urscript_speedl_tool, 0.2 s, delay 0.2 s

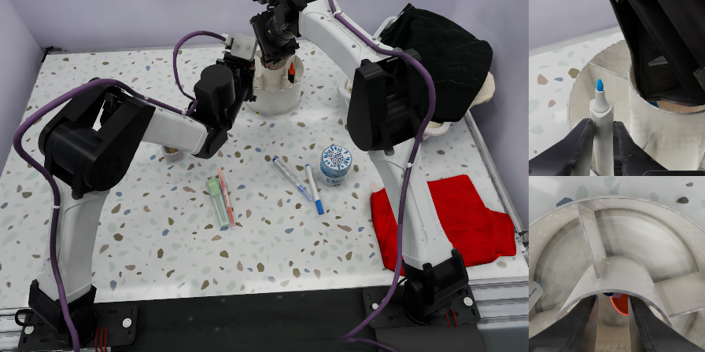R 7 608 697, -29 77 56, 90 1 44, 19. L -43 595 651, 28 1 96, 96 7 -28, 11. Camera 718, -1 85 52, 100 1 0

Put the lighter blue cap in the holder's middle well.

speedl(in_tool([-0.001, -0.001, 0.002, 0.00, 0.00, 0.00]), a=5) # right
rq_move(202) # right
speedl(in_tool([0.001, -0.003, 0.000, 0.00, 0.00, 0.00]), a=5) # left
rq_move(179) # left
